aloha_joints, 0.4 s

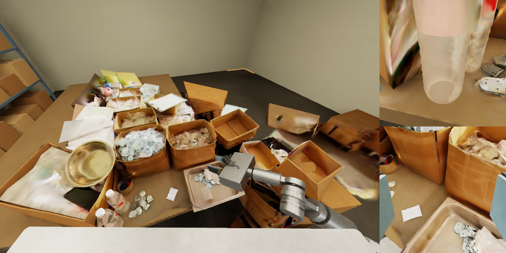R joints 117 -73 33 116 18 -53 -160, 408 -110 368, 54 71 -45, 78 -62 -3, 62. L joints -54 -101 123 -46 127 91 -150, 181 359 104, 84 52 -17, 53 -85 0, 82. Torso joints 119. Base. Camera 72 -1 880, 76 1 -65, 1 -100 -1
[-0.936, -1.758, 2.146, -0.802, 2.224, 1.589, -2.617, 1.00, 2.043, -1.274, 0.576, 2.029, 0.306, -0.918, -2.794, 0.76, 0.119, 0.000, 0.000, 0.000]

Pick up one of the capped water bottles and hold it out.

[-0.936, -1.755, 2.153, -0.805, 2.221, 1.590, -2.616, 1.00, 2.293, -1.197, 0.327, 1.918, 0.582, -0.652, -2.877, 0.74, 0.119, 0.000, 0.000, 0.001]
